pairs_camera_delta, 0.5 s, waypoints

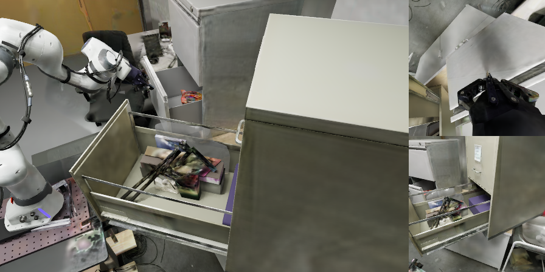R -256 -233 1268, 61 38 70, 12 -91 39, 0. Camera 1022, -1 -70 -71

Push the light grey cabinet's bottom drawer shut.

position x=+99 y=-37 z=+28 rotation rx=+2.2 ry=+0.5 rz=-1.1
